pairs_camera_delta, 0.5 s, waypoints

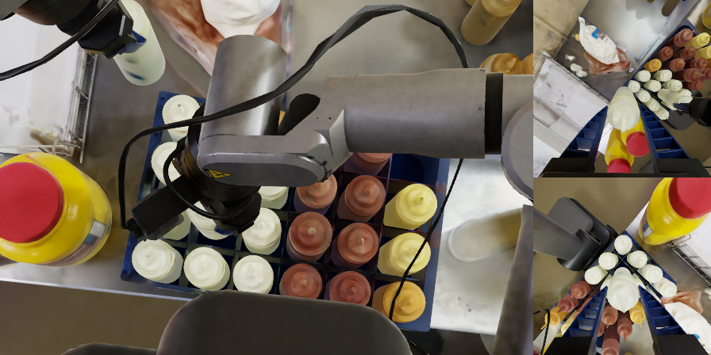R -73 34 910, -21 33 92, -58 -80 16, 56. L -162 -175 819, 22 5 98, 57 80 -17, 55. Camera 1169, 0 -19 -98

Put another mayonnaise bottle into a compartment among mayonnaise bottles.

R: position x=-3 y=+12 z=+54 rotation rx=-0.1 ry=-0.2 rz=+0.1 grip=-15 | L: position x=+0 y=+0 z=+0 grip=-14
